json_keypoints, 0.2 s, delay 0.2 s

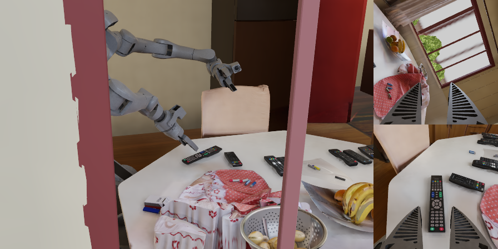R 383 -2 83, 48 47 -74, 70 -71 0, 73. L 563 103 359, 25 -97 0, -39 -11 91, 67. Camera 549 -1768 834, -10 93 -34, 99 10 0
{"right": {"points": [324.7, -58.5, 170.8, 350.3, 31.5, 82.5, 415.4, -34.9, 82.6]}, "left": {"points": [532.3, 219.1, 359.3, 545.8, 98.4, 398.4, 580.0, 107.7, 319.2]}}

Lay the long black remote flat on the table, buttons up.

{"done": true}
